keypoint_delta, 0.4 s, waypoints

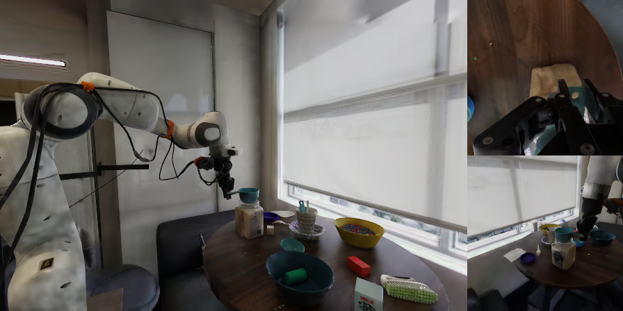R -30 222 819, 13 99 9, -45 -3 89, 22. Camera 411, 0 6 100, 100 1 0

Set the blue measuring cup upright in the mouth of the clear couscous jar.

R494520499496498516516500477
